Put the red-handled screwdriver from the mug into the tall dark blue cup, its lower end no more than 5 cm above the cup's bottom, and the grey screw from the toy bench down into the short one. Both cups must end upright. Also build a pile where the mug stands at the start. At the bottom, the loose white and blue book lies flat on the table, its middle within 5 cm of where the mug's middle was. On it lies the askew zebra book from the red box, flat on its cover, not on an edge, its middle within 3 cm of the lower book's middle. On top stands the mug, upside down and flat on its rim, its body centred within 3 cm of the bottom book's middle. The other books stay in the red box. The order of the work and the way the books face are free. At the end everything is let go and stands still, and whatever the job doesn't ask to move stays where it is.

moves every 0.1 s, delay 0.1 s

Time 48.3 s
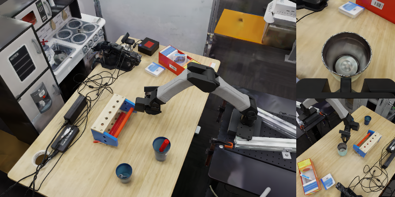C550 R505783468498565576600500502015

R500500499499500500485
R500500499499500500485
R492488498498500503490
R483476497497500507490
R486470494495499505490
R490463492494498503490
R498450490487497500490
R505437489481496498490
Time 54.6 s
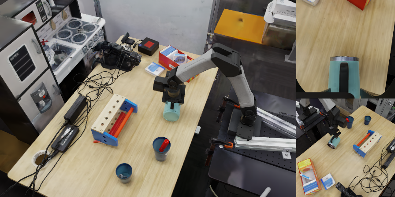C550 R532769465512581558599497484054

R502500509529502498500
R503498511517503500500
R502496512509504502500
R501495510506504502500
R500496508504503502500
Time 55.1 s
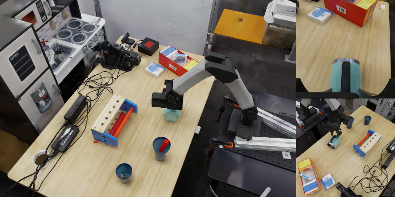C550 R532771465513568573599498485054

R501496508504503502500
R500496507503503502500
R500496507503503502500
R500496507503503502500
R500496506503502502500
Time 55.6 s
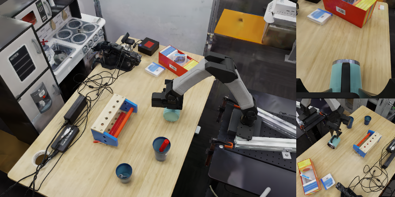C550 R532771466513567573599499483054

R500497504
R500498501
hold
hold
hold
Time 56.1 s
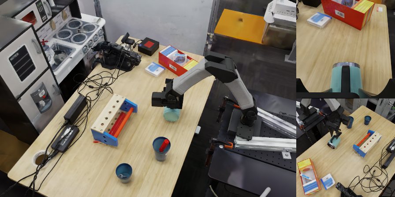C550 R532771467514565575598500482054

R500499499500500500460
R500499499500500500460
R500499499499500500460
R500499499499499500482
R500499499499499500485
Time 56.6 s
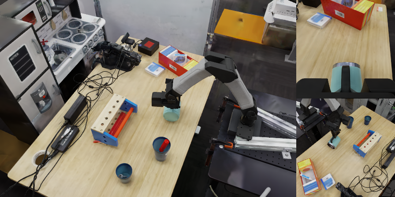C550 R532771467514565575598500482015

R500499499499499499485
R500499499499500500485
R492491500499500503490
R485482501498499507490
R488476498495499505490
R491470495493499503490
R493460491486499504490
R496452489480499504490
R501451489470500505490
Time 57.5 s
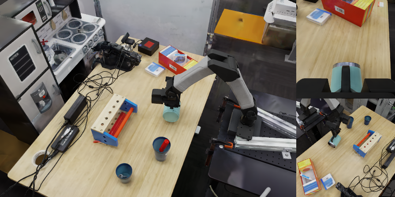C550 R531766465513574566598500481015

R506455489462501506490
R509475486454501505490
R511492480449500504490
R504496476446498508490
R496494474446497514490
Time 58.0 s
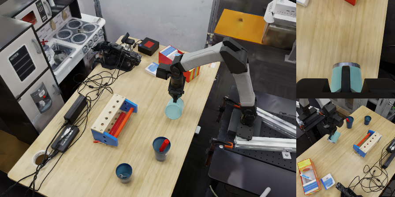C550 R537759465511597522596495473015

R484495482448498522490
R476497488450498527490
R476503498453501530490
R476507506457504531490
R481514509464506528490
